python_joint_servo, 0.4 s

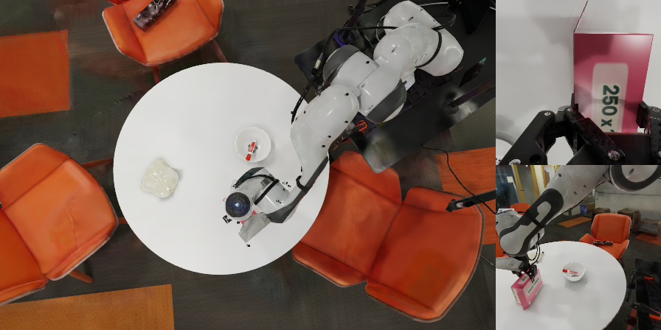R joints 8 54 2 -77 -3 131 93, 723 116 102, -1 0 -100, 99 11 -1, 61. Camera 726 174 1297, -10 -15 -98, -84 54 0
arm.servo_j([0.135, 0.948, 0.033, -1.346, -0.052, 2.283, 1.630])
arm.gripper.move(0.061)

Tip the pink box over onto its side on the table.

arm.servo_j([0.130, 0.919, 0.036, -1.375, -0.049, 2.294, 1.624])
arm.gripper.move(0.021)
